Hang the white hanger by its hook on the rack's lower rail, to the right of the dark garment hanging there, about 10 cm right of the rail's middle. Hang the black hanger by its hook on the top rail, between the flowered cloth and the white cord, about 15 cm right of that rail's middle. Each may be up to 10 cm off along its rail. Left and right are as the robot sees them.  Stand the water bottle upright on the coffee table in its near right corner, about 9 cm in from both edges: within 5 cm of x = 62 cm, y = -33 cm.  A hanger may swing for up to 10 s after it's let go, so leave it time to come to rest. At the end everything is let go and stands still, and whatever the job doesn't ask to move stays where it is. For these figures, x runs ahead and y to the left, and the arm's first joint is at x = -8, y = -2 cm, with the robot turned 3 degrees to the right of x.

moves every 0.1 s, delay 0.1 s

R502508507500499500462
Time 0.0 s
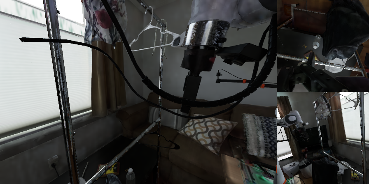C511 R537530324490598516455510411085e661465288

R504517514499499500462
R507533528499497499464
R510547541498496499475
R513560552498495499485
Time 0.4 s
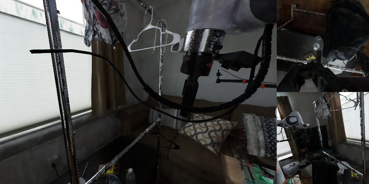C511 R538537329491599514456509410052e659464289

R515568559497494498495
R516571561497493498500
R517572561497493498500
R516572561498493498500
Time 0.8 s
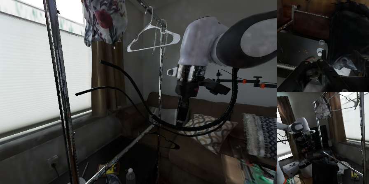C511 R542557346492599510461507408046e653461293

R516572560498493498500
R516572560498492498500
R516572561498492498500
R518571562498493499500
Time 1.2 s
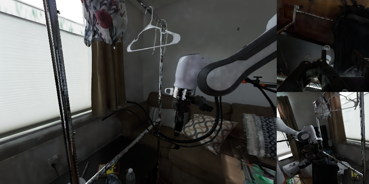C511 R547578363493599507467505406046e640457303

R519571563498493499500
R521570564499493500500
R522568564499493501500
R520562562499494502500
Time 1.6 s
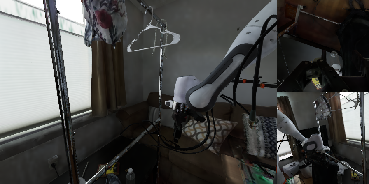C511 R555598381492600505472503404046e623457318

R519556560500495502500
R519551557501495502500
R520547555501495503500
R521543553501496504500
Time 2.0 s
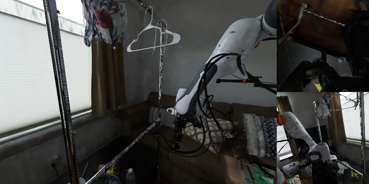C511 R562614396489599504476501403046e609462332

R522541552501496506500
R524538551502496507500
R526537551502496509500
R529533550502497510500
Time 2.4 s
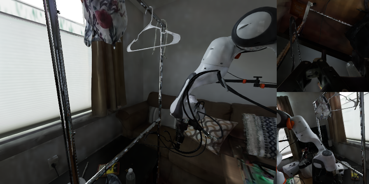C511 R571625409483599504479500402046e606469347

R531530549503498512500
R533524547504498513500
R534520546504499515500
R528514538504499513500
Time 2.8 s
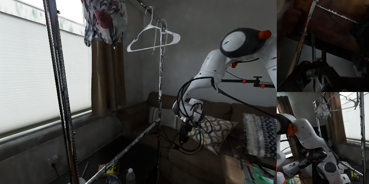C511 R583633422472596505480499402046e614476362

R520510530503499511500
R506505519502499508500
R496501510501498505500
R490498505501498503500
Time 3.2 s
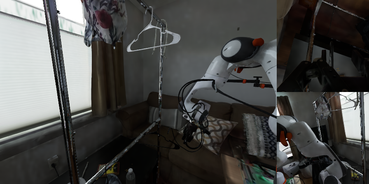C511 R590637429465593507479500402046e623480368

R490497502
R493497502
R496497502
R498498502
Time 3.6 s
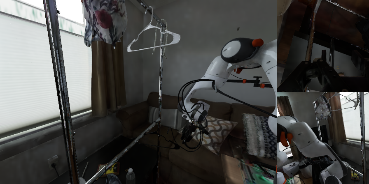C511 R588636429464593507481500402046e624480369

R499498501
hold
hold
hold
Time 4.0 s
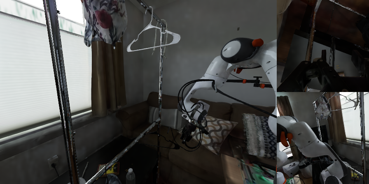C511 R587636430463593507481500402046e624480369

hold
R497508501500500500487
R493516502500500500487
R487529503500500500490
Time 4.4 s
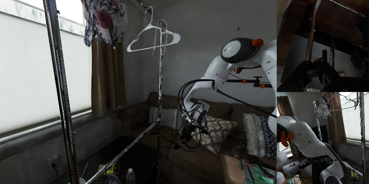C511 R587637429463592507481500402034e623482370

R484539505
R483546507
R483550509
R487544509
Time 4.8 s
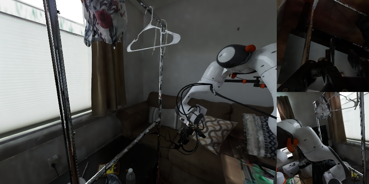C511 R581646429462592506482499402034e623488376

R490537509
R495524508
R498514507
R501506506
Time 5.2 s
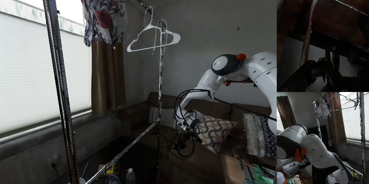C511 R578655430461592506482498402034e623496381

R502503505
R502502503
R503503502
R502503500
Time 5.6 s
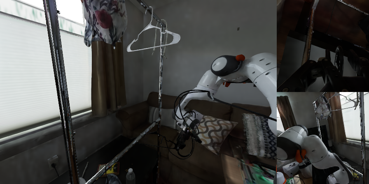C511 R578655432462592507481500402034e623497382

R501503500
R501502500
hold
hold
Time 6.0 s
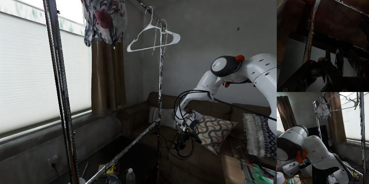C511 R579655431463593507481500402034e623498382

hold
R500500500500500500466
R500500500500500500466
R500500499500500500469
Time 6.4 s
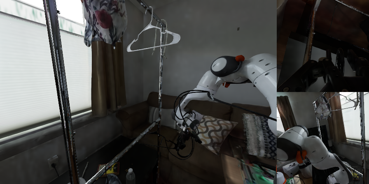C511 R579655432463593507481500402021e623498382

R500499499500500500479
R500499499500500500489
R500499499500500500494
R500496499500500500494
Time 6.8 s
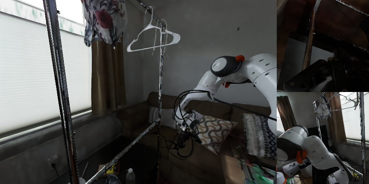C511 R579655432463593508481500402006e623497382

R500492499500500500494
R500480499
R500468499
R501462498
R500460495
R501468491
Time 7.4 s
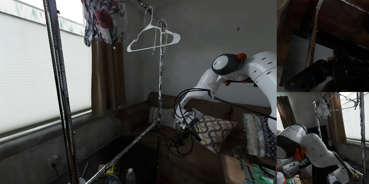C511 R578649435463592510481503402006e623494380

R502478488497500500494
R503486487496500499494
R503491488496500499494
R503492489496500499494
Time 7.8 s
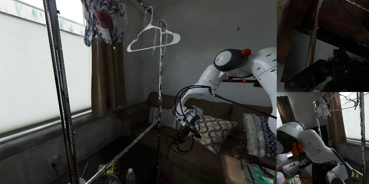C511 R578646434463592510481503402006e622490377

R502492490497500500494
R501491492
R501492495
R501495497
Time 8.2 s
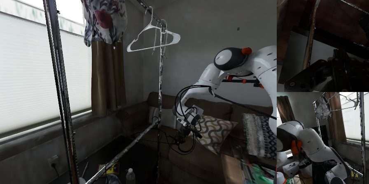C511 R579644432463592508482501402006e621489376

hold
hold
R500503501
R499503502
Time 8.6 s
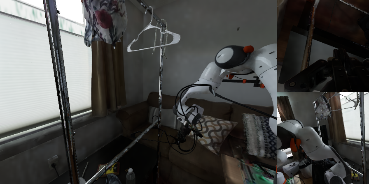C511 R579643431463593507481500402006e621487375

R499503502
R499503502
R499503502
R499503502
R499503502
R499503502
R499503502
R499502503
R499501503
R499501503
R500500502
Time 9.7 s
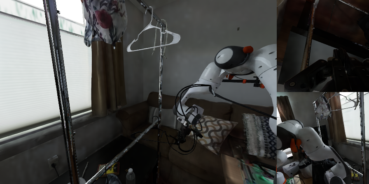C511 R579644431463592507481500402006e621488375

R500500502
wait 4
R512499497
R523498495
R538495491
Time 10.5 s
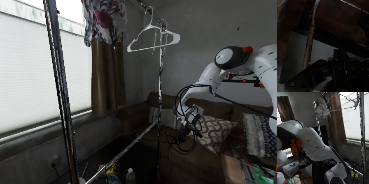C511 R580644432463592508481500402006e623488375

R549492486500499499494
R554483479499498496495
R554472473498497494495
R554453463497494489494
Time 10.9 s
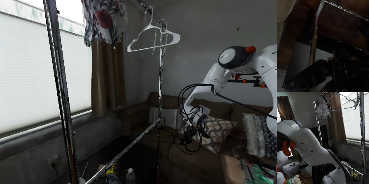C511 R596644431466594507481501402006e627484373

R553438455497493485495
R546422449497494484494
R537411444497494486494
R528404442498495490494
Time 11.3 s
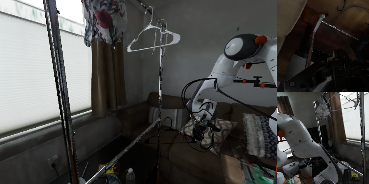C511 R613630423481598502491501400006e626472357

R524402441499496493494
R519401443500497496494
R514401445500498498495
R506400450501500501495
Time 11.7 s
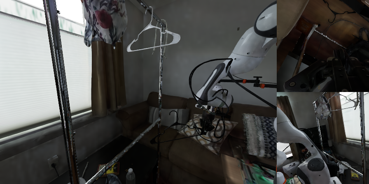C511 R620603411488599499498499400006e628459328

R501400454502503502494
R495400460502506503494
R492402464503508503494
R488404468503510504494
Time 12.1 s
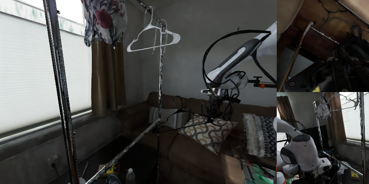C511 R619575402486599499496498400006e633457297

R485404474502511504494
R481405478502512505495
R478405482502513505495
R473406485502514506494
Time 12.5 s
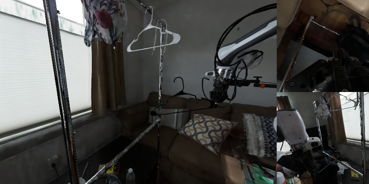C511 R616547396483598503485500401006e635463277

R469407486502515507494
R465408488501515508494
R464408489501515508495
R463408490501515509494
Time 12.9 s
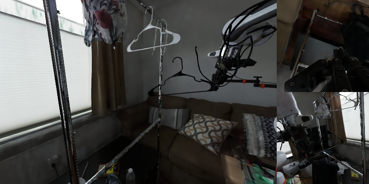C511 R609520393479597509471502404006e636467270

R463408490501516509494
R463408491501515508494
R463408491501515508494
R461408493501514508494
